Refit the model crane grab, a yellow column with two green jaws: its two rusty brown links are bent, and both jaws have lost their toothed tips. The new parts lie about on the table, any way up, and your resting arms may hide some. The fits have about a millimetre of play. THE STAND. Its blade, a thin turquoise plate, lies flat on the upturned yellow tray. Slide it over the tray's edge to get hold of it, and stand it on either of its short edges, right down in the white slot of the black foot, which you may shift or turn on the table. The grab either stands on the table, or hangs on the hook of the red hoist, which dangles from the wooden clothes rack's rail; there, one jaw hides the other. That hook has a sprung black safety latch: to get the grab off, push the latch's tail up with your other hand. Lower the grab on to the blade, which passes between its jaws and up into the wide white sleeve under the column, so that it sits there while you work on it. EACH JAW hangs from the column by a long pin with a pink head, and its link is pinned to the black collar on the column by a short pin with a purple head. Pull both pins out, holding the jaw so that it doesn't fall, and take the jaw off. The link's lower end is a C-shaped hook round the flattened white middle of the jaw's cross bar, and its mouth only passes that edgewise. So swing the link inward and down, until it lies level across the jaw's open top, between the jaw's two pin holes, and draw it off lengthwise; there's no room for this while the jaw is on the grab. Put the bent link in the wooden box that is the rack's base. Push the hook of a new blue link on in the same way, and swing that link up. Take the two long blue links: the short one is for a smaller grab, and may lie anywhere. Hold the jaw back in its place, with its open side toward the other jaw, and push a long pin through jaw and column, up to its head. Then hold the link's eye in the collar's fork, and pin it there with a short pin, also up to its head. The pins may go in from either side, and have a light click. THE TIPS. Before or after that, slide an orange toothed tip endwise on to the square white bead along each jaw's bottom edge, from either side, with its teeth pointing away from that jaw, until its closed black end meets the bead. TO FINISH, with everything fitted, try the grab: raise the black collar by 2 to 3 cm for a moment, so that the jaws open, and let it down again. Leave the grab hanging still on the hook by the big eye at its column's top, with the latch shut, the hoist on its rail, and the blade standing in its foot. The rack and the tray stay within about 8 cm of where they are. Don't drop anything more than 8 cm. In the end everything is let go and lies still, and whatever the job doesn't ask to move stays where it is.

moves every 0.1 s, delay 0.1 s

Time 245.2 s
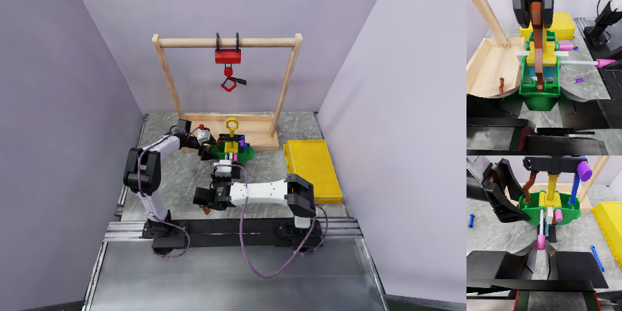C559 R492694351506525597600499494016 L485702383597523495495501400070

R503499491
R505503496
R504503498
R504503498 L501498499
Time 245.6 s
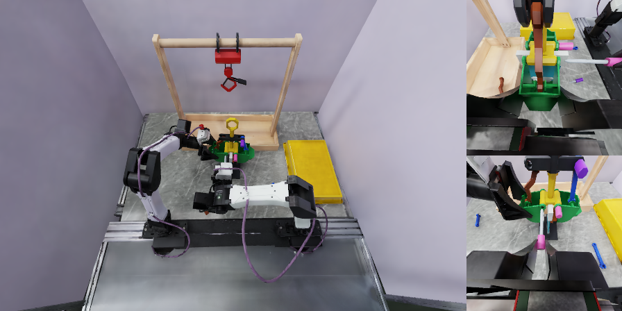C559 R492693348505525597600502495016 L484703383597523496495500400070

R504503499 L501498499
R503503499 L501498499
R503503499 L501498499
R502502498 L501498499
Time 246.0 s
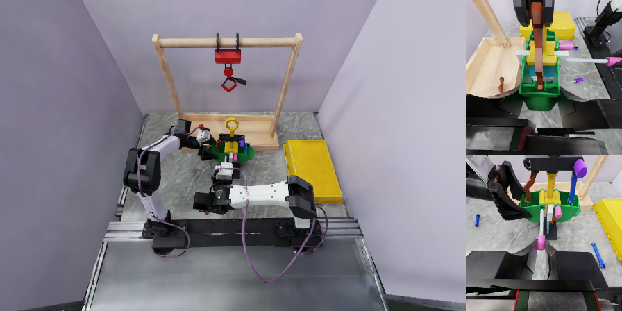C559 R492693348505525597600502494016 L484703383597523496495500400070

R502502498
R502502499 L501498499
R502501499 L501499499
hold
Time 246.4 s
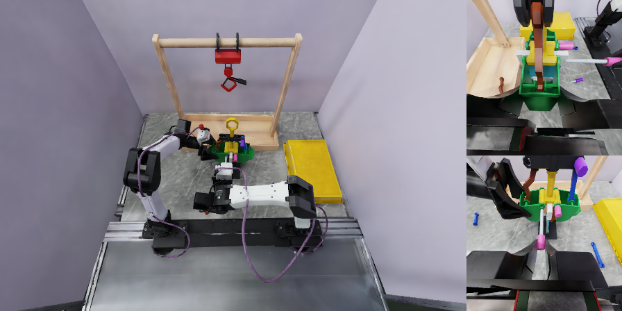C559 R492693348505526596600501495016 L484703383597523496495500400070

hold
hold
hold
hold
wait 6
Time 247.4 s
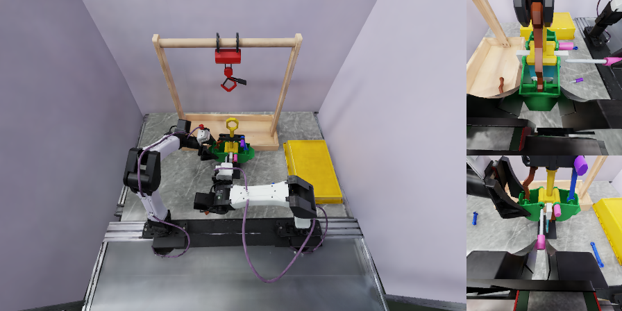C559 R493694348505527596600501495016 L484703383597523496495500400070

hold
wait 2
R504500490500501500490 L497500497
R509500480499503501490 L492501495499501499490
R507506476499503504490 L489501495
